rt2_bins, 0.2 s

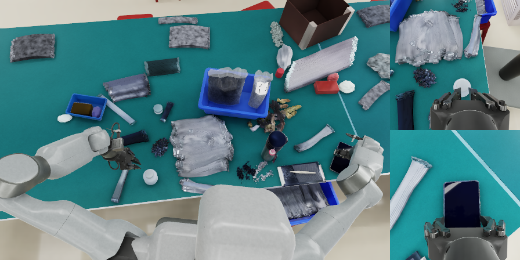R 570 -675 18, 28 -12 -95, -38 -93 1, 81. L 363 301 200, 7 -42 -91, -99 -17 0, 20. Camera -41 44 1384, 45 3 -89, 10 -100 2

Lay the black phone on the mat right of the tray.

0 128 126 125 128 128 128 84 128 128 128 128 128 128 199
